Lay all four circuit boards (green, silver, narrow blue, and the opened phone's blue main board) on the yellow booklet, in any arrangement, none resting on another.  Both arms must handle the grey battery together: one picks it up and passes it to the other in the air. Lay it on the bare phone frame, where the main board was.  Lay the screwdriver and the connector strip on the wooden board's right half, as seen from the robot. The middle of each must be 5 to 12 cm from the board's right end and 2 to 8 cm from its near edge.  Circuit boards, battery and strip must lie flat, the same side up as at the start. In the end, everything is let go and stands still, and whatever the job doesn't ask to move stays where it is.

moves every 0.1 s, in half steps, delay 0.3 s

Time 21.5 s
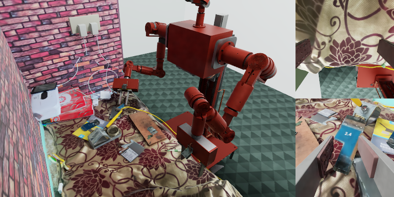C534 R461673485491547412401501511034e524665577 L546671372502600499445502583094e582644393

R481510489e486500493
R461518476500502500490e472498484
R444524465501504498490e459498475
R432530454502504497490e446494466
R425532447502504497490e438490460
R423532443503504499490e433484460
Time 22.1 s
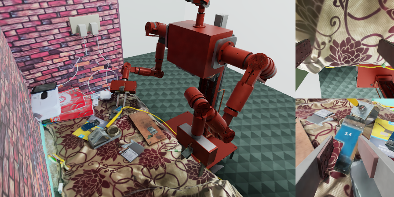C534 R456676481491547412401502512034e520664574 L546671372502600499445502583094e582644393

R425532440506502499490e430478457
R426526438507502500490e427472455
R430522439506502502490e430468457
R439518444506500502490e435464461
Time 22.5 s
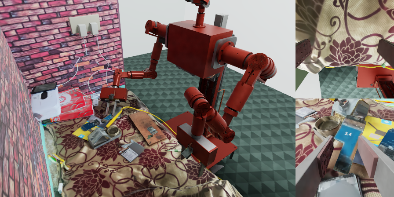C534 R440684469489550414401504515034e507662566 L546671372502600499445502583094e582644393

R450514449509498501490e441464462
R457510456508498503490e449464468
R467506466e461470476
R478502475503500502490e472478484
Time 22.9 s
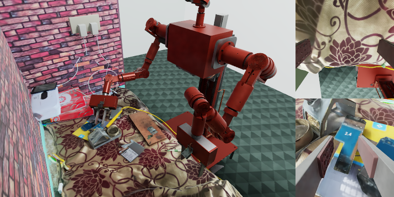C534 R427689457489554417401503515034e493655557 L546671372502600499445502583094e582644393

R487502487e482486490
R493498496e491494496
R498498499
hold
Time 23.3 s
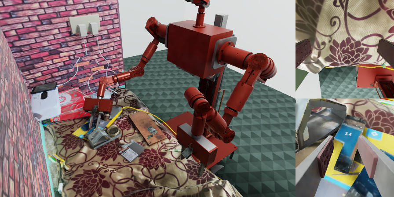C534 R421691450489557419401501514034e485649552 L546671372502600499445502583094e582644393

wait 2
R503512502
R507524504501500498490
R507520504
R503512502
R500514500
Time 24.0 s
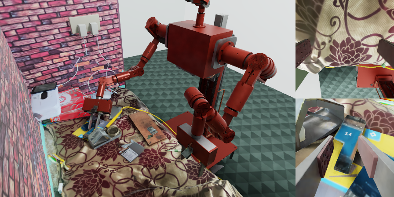C534 R420692450488557419401501515034e484649552 L546671372502600499445502583094e582644393

R500508500502498501514
R500500500502498501507
hold
hold
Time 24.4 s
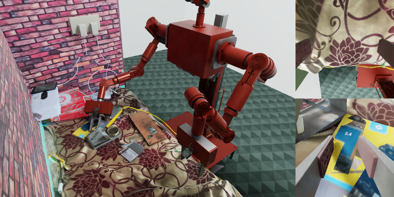C534 R421695450489558419401501514038e485650552 L546671372502600499445502583094e582644393

hold
hold
hold
R500488500
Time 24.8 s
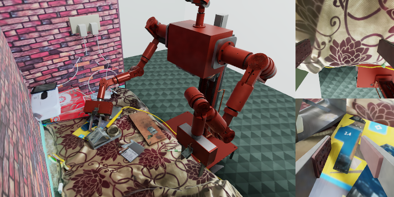C534 R421695450489558419401501514041e485649552 L546671372502600499445502583094e582644393

R500476500
R517462511498502499519
R531450521500500500519
R551446532500500500506e534530528
R563444543e540536537
R571444545
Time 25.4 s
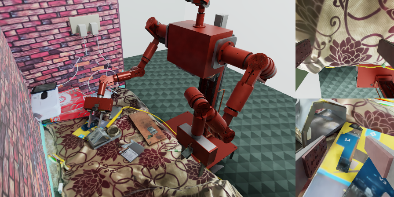C534 R423688452488558419401500514057e487651553 L546671372502600499445502583094e582644393

R566444545
R566442545
R566440545
R538468523e506508516
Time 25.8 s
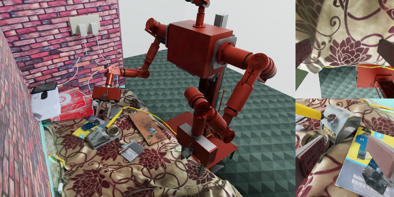C534 R436675461488558419401500515060e495657559 L546671372502600499445502583094e582644393

R509494504e492504512
hold
hold
hold
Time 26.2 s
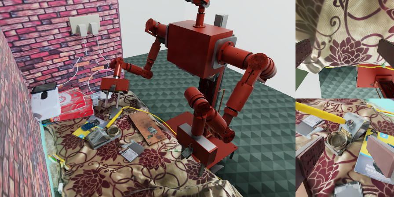C534 R447666468489558419401500514060e500660562 L546671372502600499445502583094e582644393

R511506495500494500500e499500502
R538518480500482500500e500500500
R573532463498466499500e503500499
R605542452496454499500e503502499
R625546451492448497500e504502501
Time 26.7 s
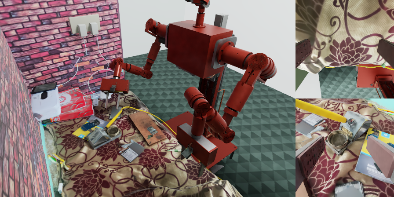C534 R449667467492558419401501511060e500660563 L546671372502600499445502583094e582644393

R635548458487446494500e504502501
R635548468486448493500e506502502
R624542480484456492500e504502501
R607536488482464490500e506502502
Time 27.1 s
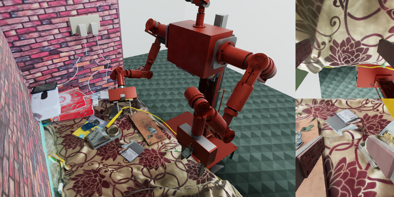C534 R472677457522554419403501475060e500660563 L546671372502600499445502583094e582644393

R584528494484472492500e503502499
R560520500487482494500e502502501
R533512501493490496500e502500501
R512504501e499500497
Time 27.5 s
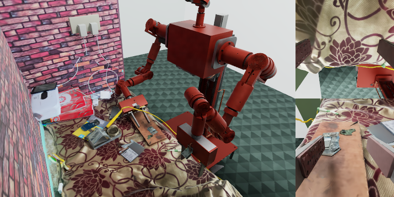C534 R497686453550542424416501446060e501661563 L546671372502600499445502583094e582644393

R503500499
hold
hold
hold
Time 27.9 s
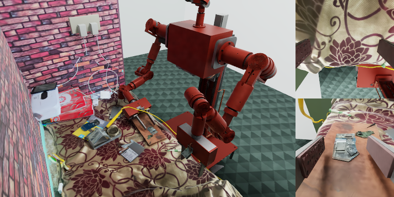C534 R504689453556538426420501440060e502661563 L546671372502600499445502583094e582644393

R501502498
R502504497500502500500
R502502497
R502502497500504500500
R502504497
R504506498500502500500
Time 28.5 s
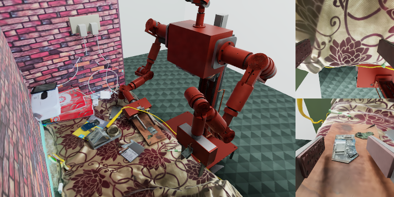C534 R504688452556537426420501440060e502661563 L546671372502600499445502583094e582644393

R502504497
R501504498e493504510
R500504500e491504510
R500506500
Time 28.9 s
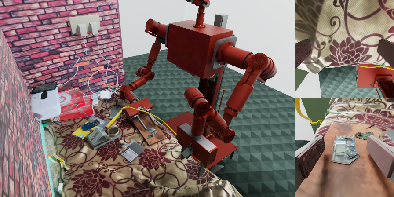C534 R505689452554537425419500442060e503661563 L546671372502600499445502583094e582644393

R500506500
R500504500
R500504500
R500506500
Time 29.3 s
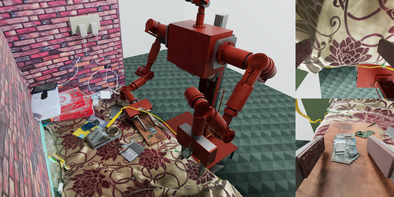C534 R505690452554537425419501442060e502661564 L546671372502600499445502583094e582644393

R500506500
R500504500
R500504500
R500506500e493502510
